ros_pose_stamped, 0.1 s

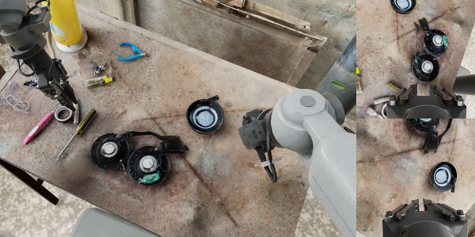R 485 -231 159, 25 21 -94, 67 66 33, 12. L 405 187 171, -14 -41 -90, -88 -37 30, 25. Camera 102 -208 960, 41 16 -90, 36 -93 0
right_pose: {position: {x: 0.4847, y: -0.2313, z: 0.1587}, orientation: {x: 0.383, y: 0.909, z: 0.149, w: 0.076}}
right_gripper: {position: 0.0118}
left_pose: {position: {x: 0.4049, y: 0.1874, z: 0.1711}, orientation: {x: 0.825, y: -0.521, z: 0.052, w: 0.214}}
left_gripper: {position: 0.0253}

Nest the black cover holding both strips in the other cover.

finished: true
